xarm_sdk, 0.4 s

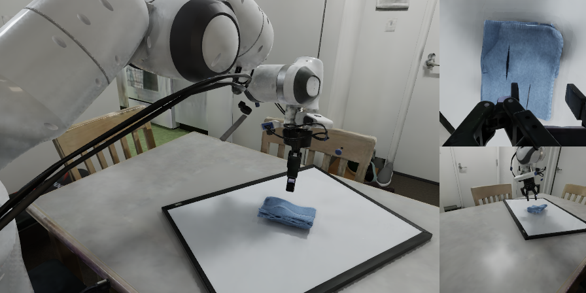R 676 -77 88, -31 -9 -95, 88 35 -32, 56. Camera -14 -364 537, 72 56 -41, 62 -79 0
arm.set_servo_cartesian([675.7, -77.1, 88.0, -161.3, -1.7, 111.2])
arm.set_gripper_position(540)

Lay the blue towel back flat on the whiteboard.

arm.set_servo_cartesian([679.0, -79.1, 83.4, -159.8, 0.1, 108.6])
arm.set_gripper_position(541)
